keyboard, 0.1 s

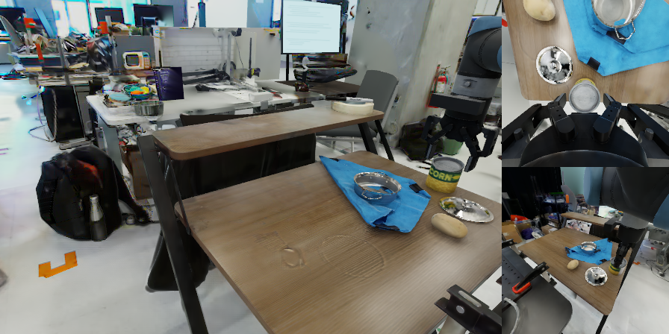R 476 270 648, 1 100 0, -59 1 81, 76. Camera 340, 2 43 90, 100 -4 0

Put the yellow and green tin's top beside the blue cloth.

-
